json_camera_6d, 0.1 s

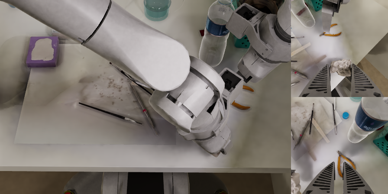R 204 -30 885, -19 37 91, 72 -58 39, 25. L 138 87 809, 25 28 93, 74 56 -37, 67. Camera 792, 0 -55 -84
{"right": {"position": [0.204, -0.030, 0.885], "rotation": [-0.671, -0.724, 0.162, 0.718, -0.579, 0.386], "gripper": 0.025}, "left": {"position": [0.138, 0.087, 0.809], "rotation": [0.627, -0.776, 0.070, 0.739, 0.565, -0.367], "gripper": 0.067}}

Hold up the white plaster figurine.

{"right": {"position": [0.204, -0.030, 0.885], "rotation": [-0.671, -0.723, 0.161, 0.717, -0.580, 0.386], "gripper": 0.027}, "left": {"position": [0.085, 0.073, 0.816], "rotation": [0.729, -0.683, 0.031, 0.630, 0.654, -0.418], "gripper": 0.056}}
